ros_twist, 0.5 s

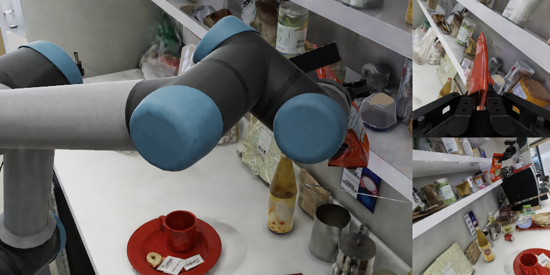R 604 -228 646, 66 69 -31, 74 -52 43, 6. Camera 111 -800 1020, 37 76 -53, 90 -43 0

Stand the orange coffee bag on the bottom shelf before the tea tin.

twist: {linear: {x: 0.135, y: -0.020, z: -0.010}, angular: {x: 0.00, y: 0.00, z: 0.00}}
gripper: {position: 0.000}
